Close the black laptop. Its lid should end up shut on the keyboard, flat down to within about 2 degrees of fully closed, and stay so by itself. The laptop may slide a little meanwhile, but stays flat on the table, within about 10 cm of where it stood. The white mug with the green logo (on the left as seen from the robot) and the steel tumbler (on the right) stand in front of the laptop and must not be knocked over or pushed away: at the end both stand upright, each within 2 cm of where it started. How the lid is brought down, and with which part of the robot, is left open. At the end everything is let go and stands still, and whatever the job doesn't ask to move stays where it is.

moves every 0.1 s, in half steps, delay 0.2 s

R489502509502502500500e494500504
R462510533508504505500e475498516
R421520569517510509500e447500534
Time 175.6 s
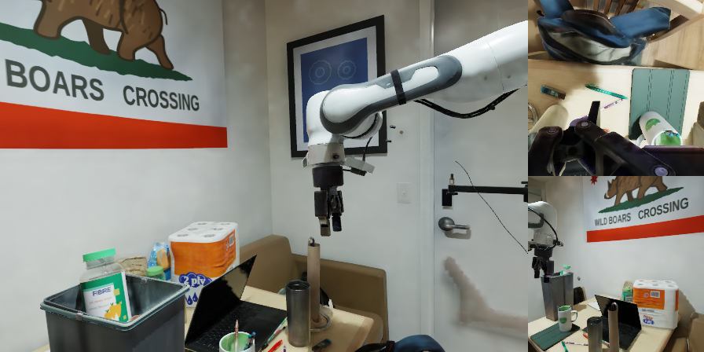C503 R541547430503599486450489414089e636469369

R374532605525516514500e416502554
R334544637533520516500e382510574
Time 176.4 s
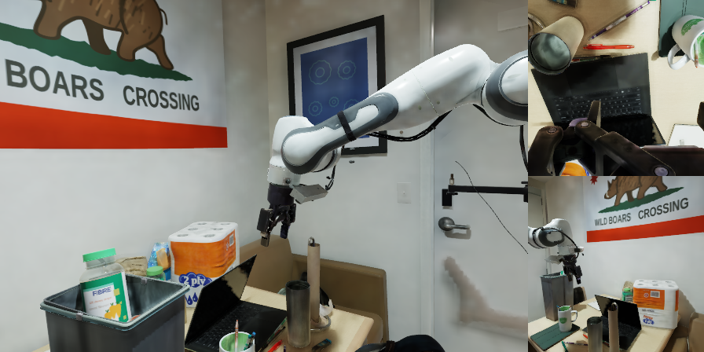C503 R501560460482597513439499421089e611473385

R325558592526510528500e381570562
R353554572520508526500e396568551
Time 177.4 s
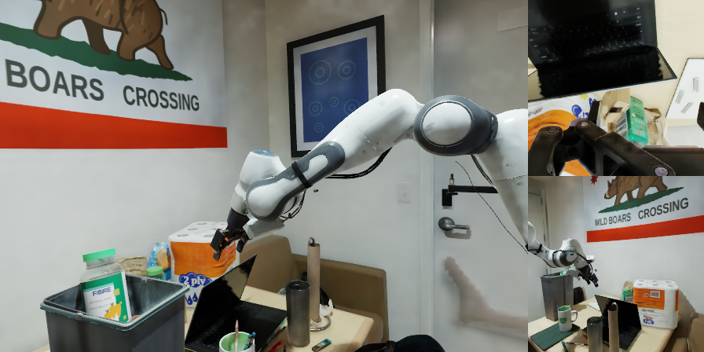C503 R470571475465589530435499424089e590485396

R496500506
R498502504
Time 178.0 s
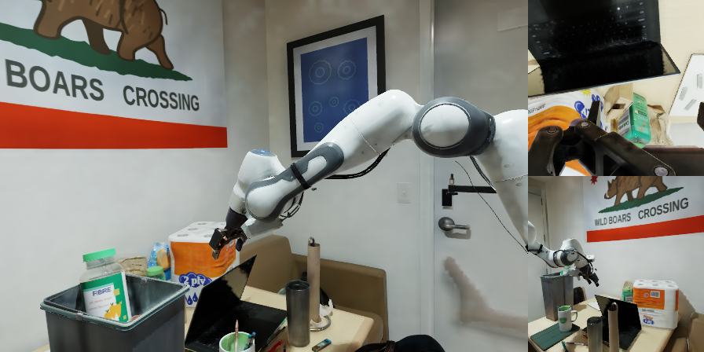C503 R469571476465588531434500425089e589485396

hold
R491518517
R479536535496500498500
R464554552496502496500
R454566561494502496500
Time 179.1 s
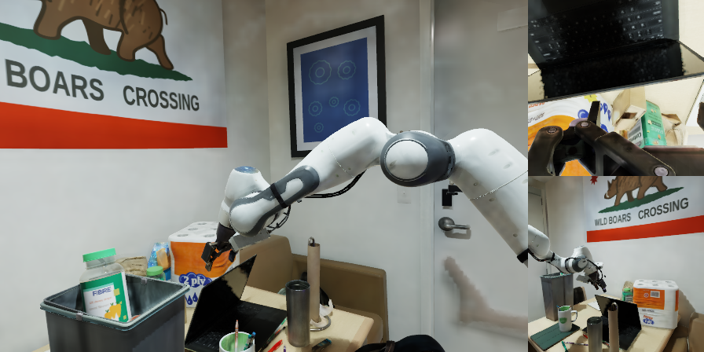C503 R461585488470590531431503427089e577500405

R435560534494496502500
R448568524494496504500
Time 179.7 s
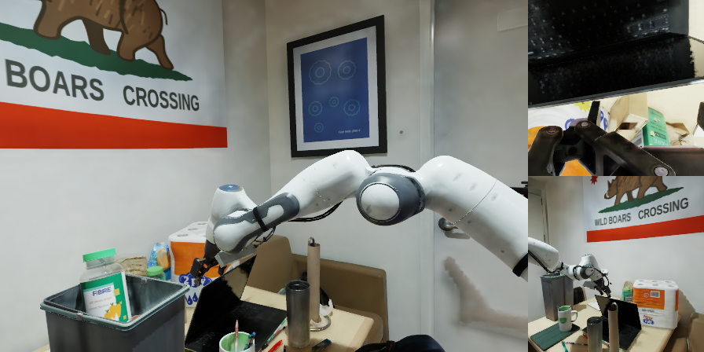C503 R452600494473591531431504428089e568518410

R557536464482496495500
R563542458482496493500
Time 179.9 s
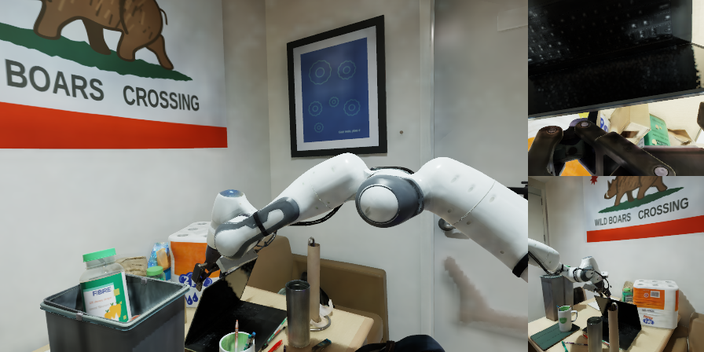C503 R454604493474592529431503428089e568518411

R568548453481496491500
R568552451479496488500
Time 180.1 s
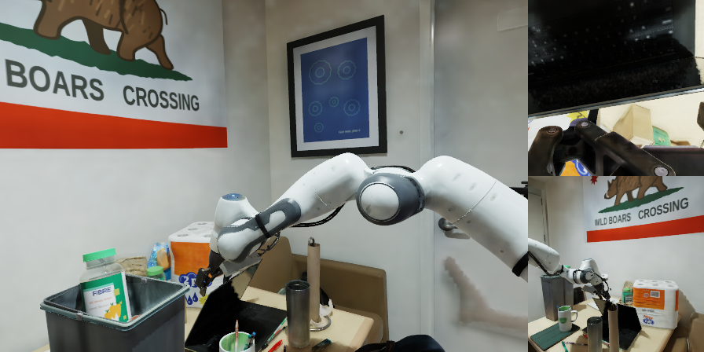C503 R457607492476593527431503428089e569517411

R570564451477496488500
R568570451477496488500
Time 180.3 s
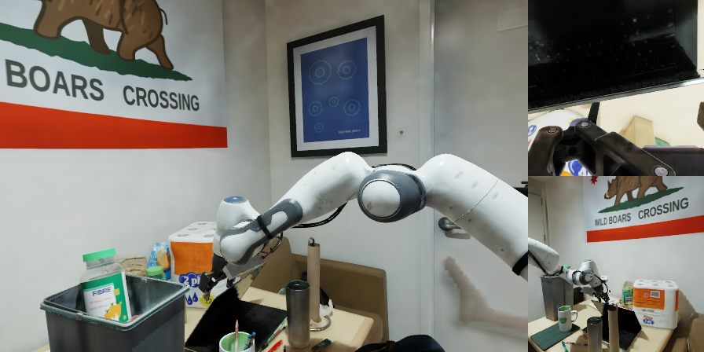C503 R460610491478594526431504428089e569516411

R564568452477494488500
R557572454477494488500
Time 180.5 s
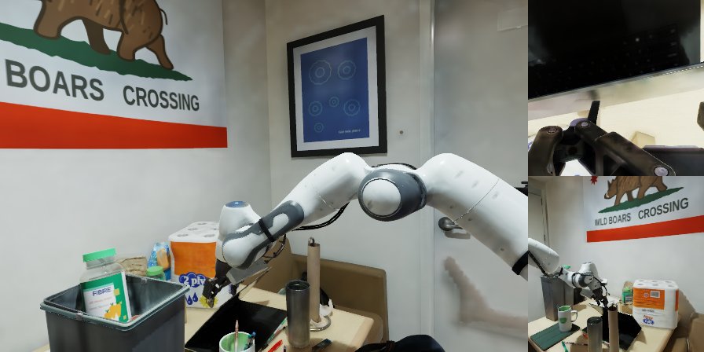C503 R464615489481596523431504428089e570516411

R549578457477496488500
R539572465479496490500
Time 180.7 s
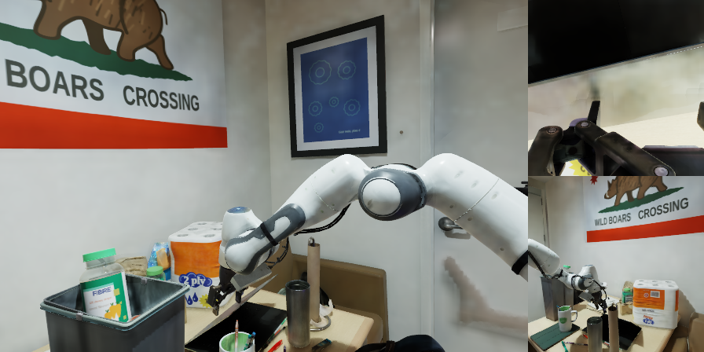C503 R468621487485597519431504428089e570516411

R528578470481496491500
R522582473480496493500
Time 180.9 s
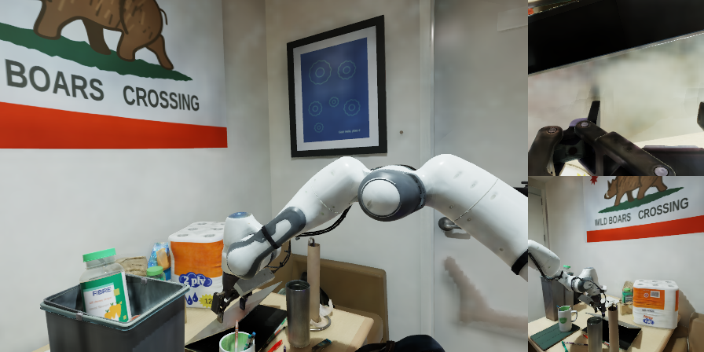C503 R471626485489598516431504428089e570517412

R512576479480496495500
R503568484482496497500
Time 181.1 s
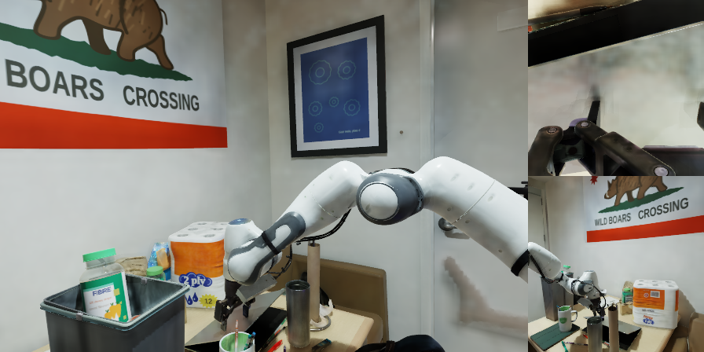C503 R474632483492599513431504428089e569519413

R497552490484496499500
R493538491486496501500
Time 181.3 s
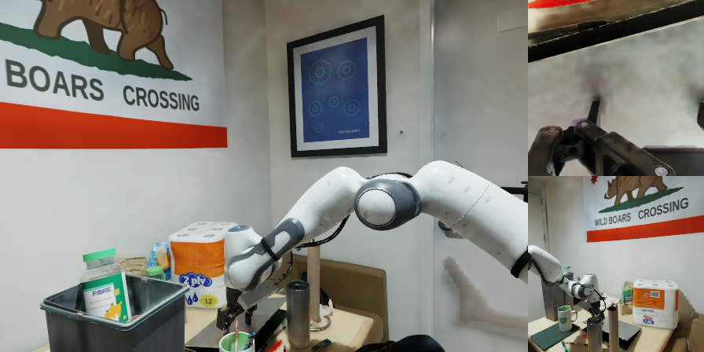C503 R476638482495599511431504428089e568522414

R490526493488496501500
R490518493490496503500
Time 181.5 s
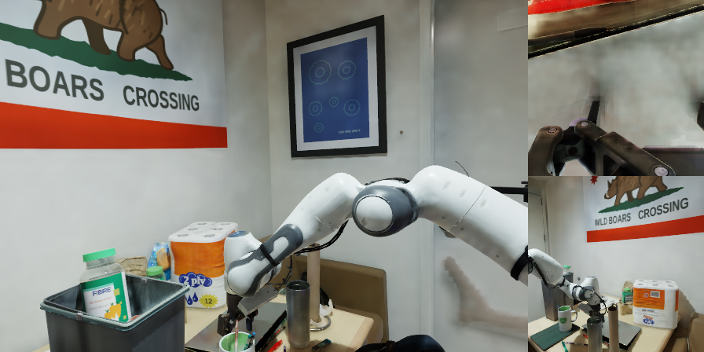C503 R476642482497600509431504428089e568525414

R491516491490496503500
R493514491490496505500
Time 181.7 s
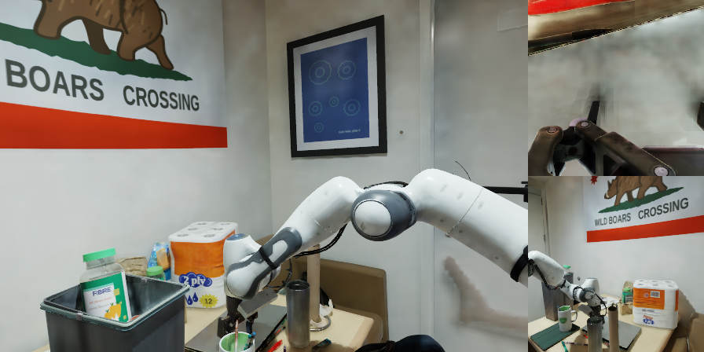C503 R476644482497600509431504428089e567527415

R493516491490496505500
R493516491490496505500
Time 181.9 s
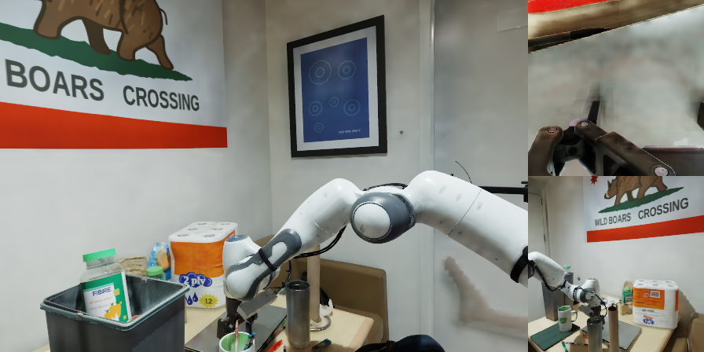C503 R476645482497600509431505428089e567528415

R495520490490496505500
R495526490490496503500
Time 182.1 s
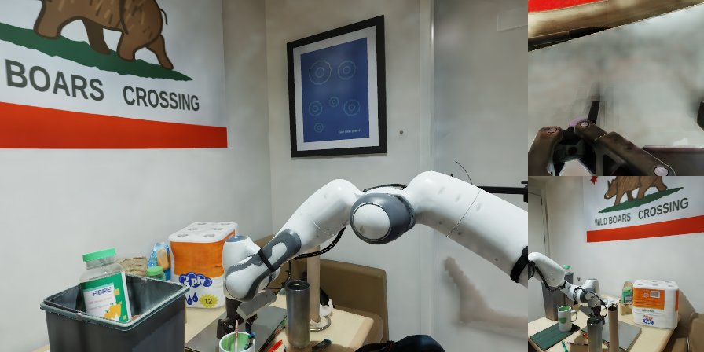C503 R476645482497600508431504428089e567529415

R497510490490496503500
R497494490490496503500
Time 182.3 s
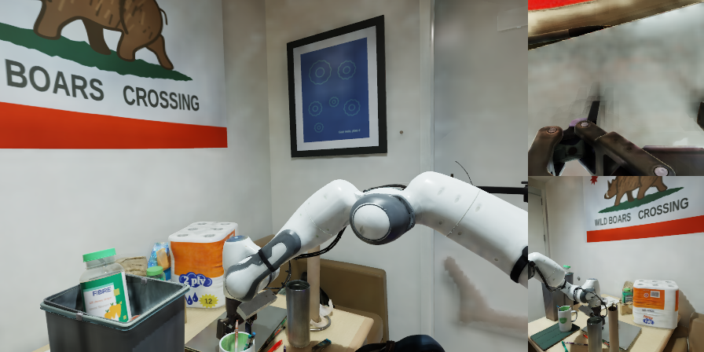C503 R476645482497600508431504427089e567529415

R499454488492498503500
R501414488492498503500
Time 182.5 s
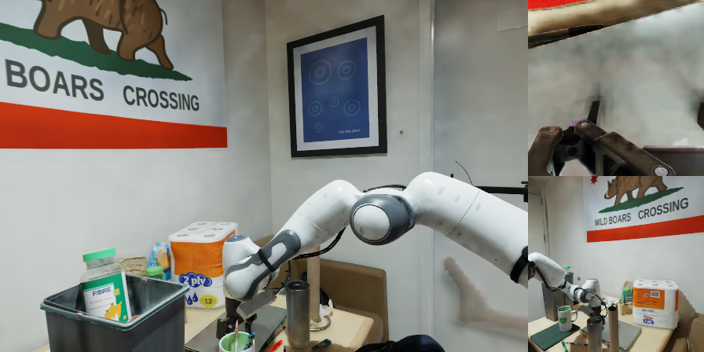C503 R476645482497600508431504427089e567529415

R507374484490496503500
R516346479490496503500
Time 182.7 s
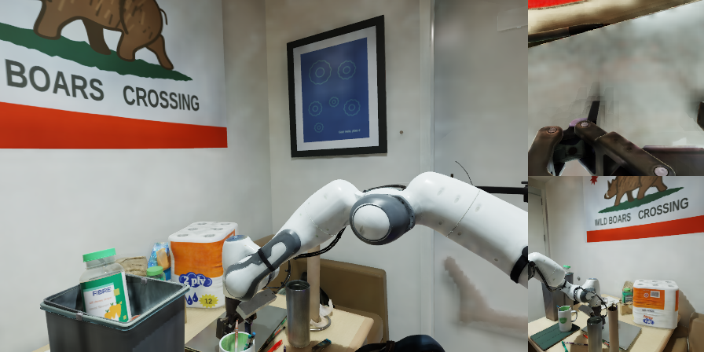C503 R475644483497600508431504427089e567528415

R524348472490496503500
R532362466490496501500
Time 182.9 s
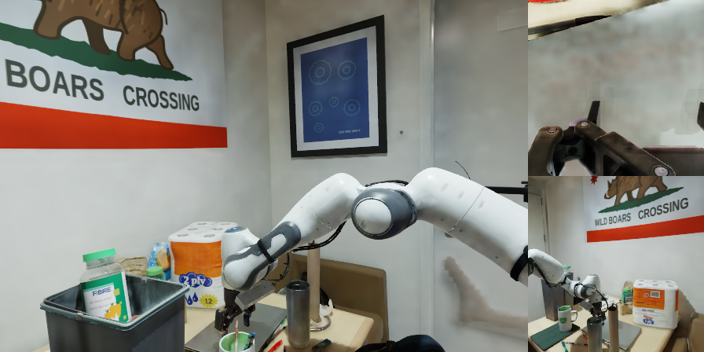C503 R474635484496600509431504428089e568525414

R531410464488496501500
R528452466488496501500
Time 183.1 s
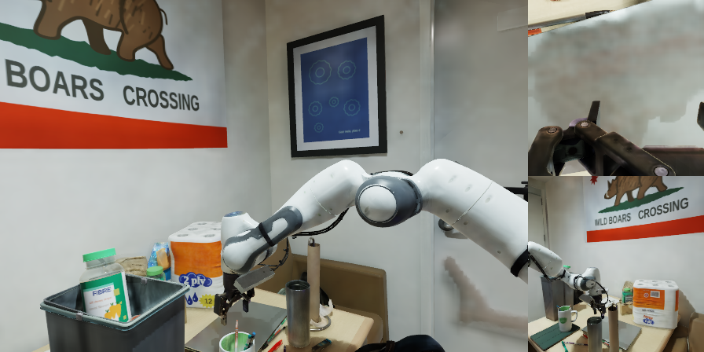C503 R474621484496599509431504428089e570517413

R522484468488494501500
R518500471490494501500
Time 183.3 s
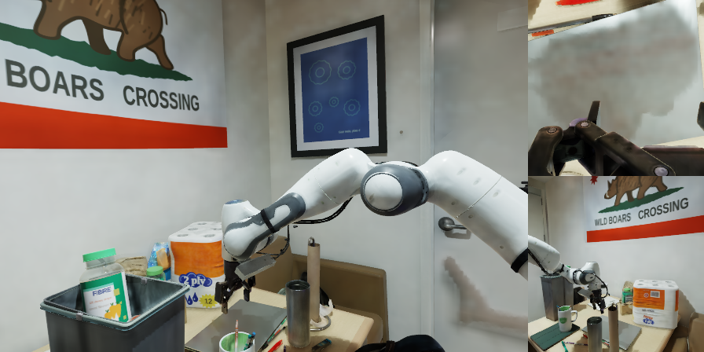C503 R475616483496600509431504428089e572513412

R514500475490494503500
R510496477490494503500
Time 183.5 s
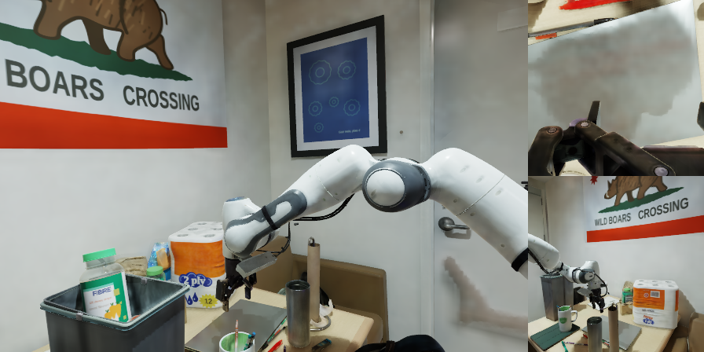C503 R476615483497600509431504428089e572512412

R507492482492496503500
R505490488496498504500
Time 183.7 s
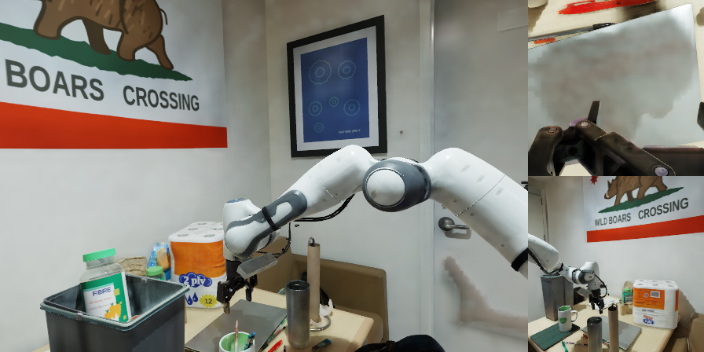C503 R477616481497600507431503427089e573512412

R504492494
R500498496
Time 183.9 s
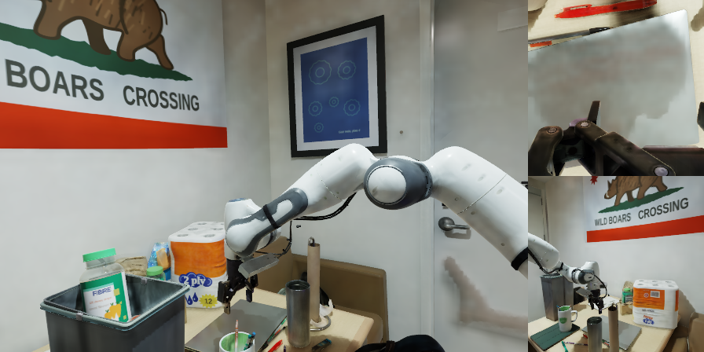C503 R478616480496600505432501427089e573511412

hold
R496504502
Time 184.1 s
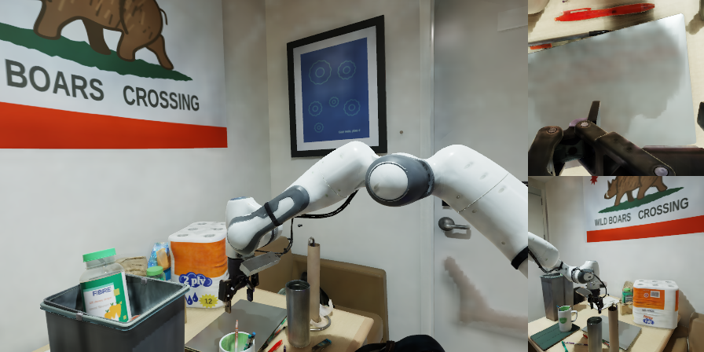C503 R478615479496600504432500426089e574509412

R496504504
R496502506
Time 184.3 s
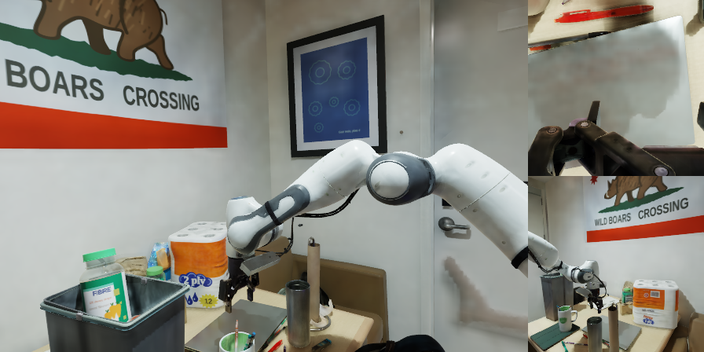C503 R478615479496600504432500426089e574509411

R496502504
R498502504
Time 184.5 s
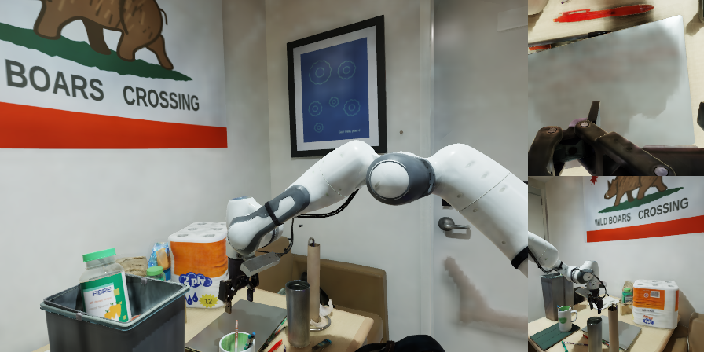C503 R478615479495600504432500426089e574509411

R498502504
R498502504
R498502504
R498502504
R498502504
R498502504
R498502504
R498502504
R498502504
R498502504
R498502504
hold
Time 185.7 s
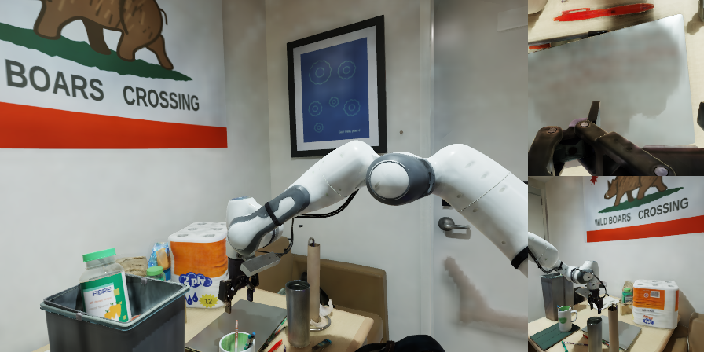C503 R478615479495600504432500426089e574509411

hold
hold
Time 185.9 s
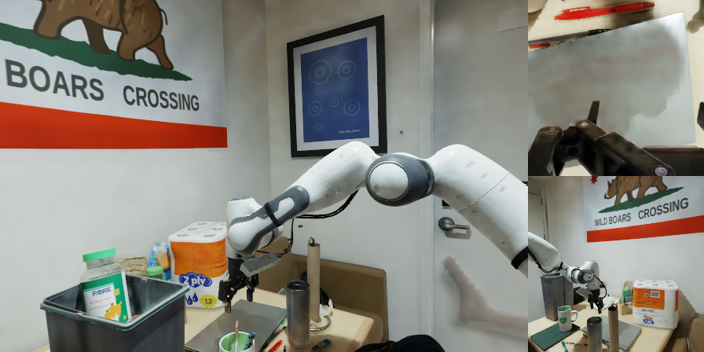C503 R478615480495600504432500426089e574509412

done
